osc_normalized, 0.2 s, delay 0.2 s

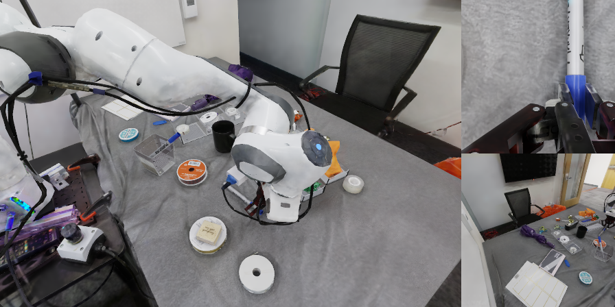R 538 -400 16, -6 41 -91, 99 13 -1, 17. Camera 263 -727 615, 39 63 -67, 82 -57 -6

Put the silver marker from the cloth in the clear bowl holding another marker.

[-0.003, 0.009, 0.132, 0.001, -0.001, 0.006, 1.00]
